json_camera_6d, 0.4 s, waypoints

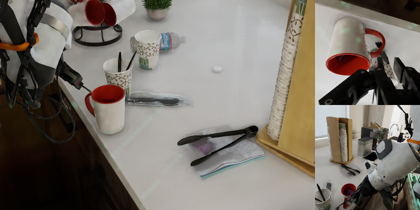R -213 -59 1138, 33 40 85, -74 -45 50, 23. Camera 756, -1 -81 -58
{"arm": {"position": [-0.213, -0.059, 1.138], "rotation": [-0.581, 0.799, -0.153, -0.744, -0.446, 0.497], "gripper": 0.023}}

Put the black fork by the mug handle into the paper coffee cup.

{"arm": {"position": [-0.203, -0.053, 1.166], "rotation": [-0.490, 0.848, -0.202, -0.802, -0.348, 0.486], "gripper": 0.023}}
